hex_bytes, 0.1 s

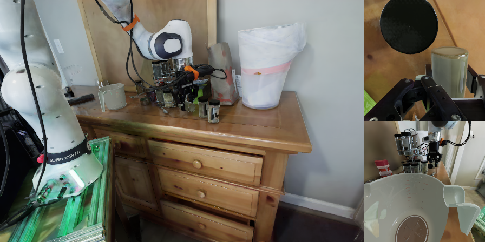R -10 320 744, -1 100 -2, -79 -2 -61, 44. Camera 364, -5 46 88, 99 11 0

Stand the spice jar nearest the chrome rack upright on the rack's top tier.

82885C7FD8037F1729F4B
